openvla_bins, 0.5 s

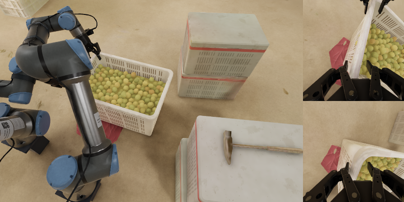R -353 -260 1154, 38 73 57, 92 -22 -33, 56. L -438 -89 1027, 38 20 91, 92 -22 -33, 56. Camera 1073, 0 -57 -82

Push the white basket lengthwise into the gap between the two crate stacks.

128 129 127 128 128 128 164 134 129 128 128 128 127 164
